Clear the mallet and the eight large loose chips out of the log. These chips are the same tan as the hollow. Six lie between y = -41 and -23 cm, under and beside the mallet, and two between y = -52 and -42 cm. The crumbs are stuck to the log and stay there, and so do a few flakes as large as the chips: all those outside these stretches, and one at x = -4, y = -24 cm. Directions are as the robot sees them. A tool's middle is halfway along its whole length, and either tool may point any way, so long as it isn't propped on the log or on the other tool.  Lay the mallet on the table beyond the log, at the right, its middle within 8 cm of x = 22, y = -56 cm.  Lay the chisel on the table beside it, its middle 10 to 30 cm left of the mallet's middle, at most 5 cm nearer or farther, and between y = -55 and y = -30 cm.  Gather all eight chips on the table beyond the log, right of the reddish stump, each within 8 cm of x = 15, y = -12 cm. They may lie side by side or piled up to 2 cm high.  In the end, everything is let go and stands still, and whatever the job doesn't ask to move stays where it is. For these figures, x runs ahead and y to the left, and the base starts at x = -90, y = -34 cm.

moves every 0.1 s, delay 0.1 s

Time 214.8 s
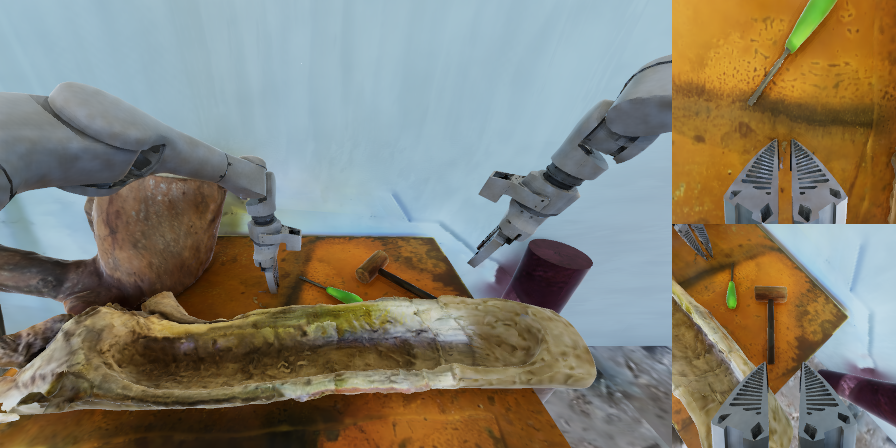C530 R596598378483594530566488574059e635505277 L459643393500600500508500400021e444509325 E500530

hold
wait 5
L500494500501500499500
L501487498
L501471494502499496500
L500459490502498495500
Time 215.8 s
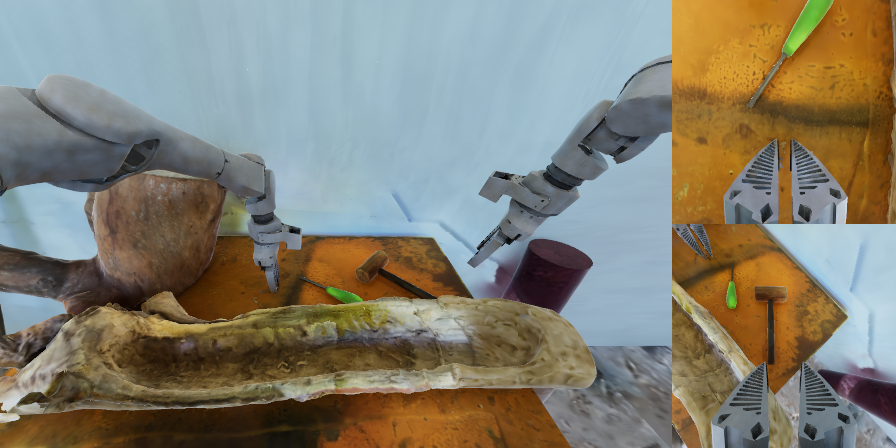C530 R596598378483594530566488574059e635505277 L460640392502600501506500400021e441506323 E500530

L502453478503497493500
L504455468503497493500
L506458460503497493500
L508462457503498493500e450476459
L508471460502498493500e455487463
